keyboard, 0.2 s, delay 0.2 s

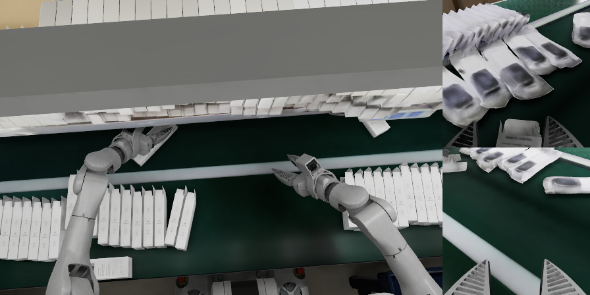R 182 1228 392, -44 71 55, 77 -1 64, 60. L -238 1255 552, 38 63 68, 86 2 -51, 79. Camera 1313, -1 94 35, 100 2 0

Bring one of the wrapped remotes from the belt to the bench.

L> d15 f1 w20 i1 q7 z2
